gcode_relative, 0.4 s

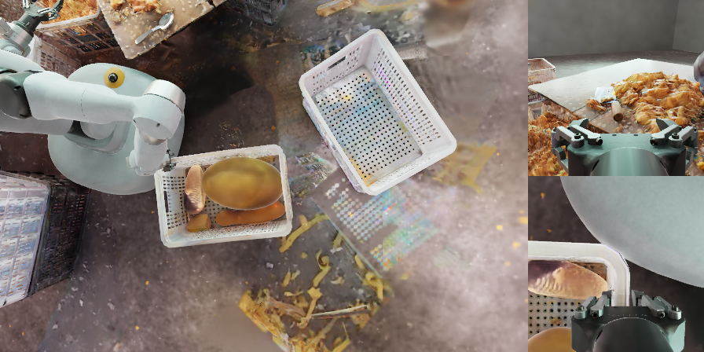R -80 -345 237, 5 12 -99, 92 39 9, 31. L 416 201 438, 95 -15 -28, -15 -99 0, 102. Camera -41 -905 1438, -1 14 -99, 26 -96 -14

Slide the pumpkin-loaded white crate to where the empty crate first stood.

T1 G91 G1 X-19.1 Y10.2 Z1.5 A0.4 B0.8 C-1.2 S30.2
